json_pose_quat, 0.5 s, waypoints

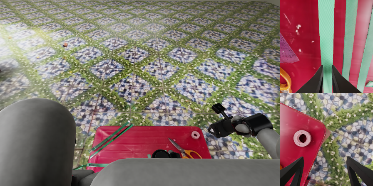R 425 -317 103, 40 17 -90, 41 -91 1, 65. L 223 -82 42, 0 0 -100, -16 99 0, 12. Base. Camera 63 60 733, 69 1 -72, 1 -100 0
{"right": {"position": [0.425, -0.317, 0.103], "rotation": [0.044, -0.952, -0.208, -0.219], "gripper": 0.065}, "left": {"position": [0.223, -0.082, 0.042], "rotation": [0.000, 0.081, -0.997, -0.001], "gripper": 0.012}, "base": [0.000, 0.000, 0.000]}

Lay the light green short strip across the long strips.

{"right": {"rotation": [0.043, -0.952, -0.207, -0.220], "gripper": 0.066}, "left": {"position": [0.221, 0.030, 0.049], "rotation": [-0.003, 0.026, -1.000, -0.001], "gripper": 0.008}}
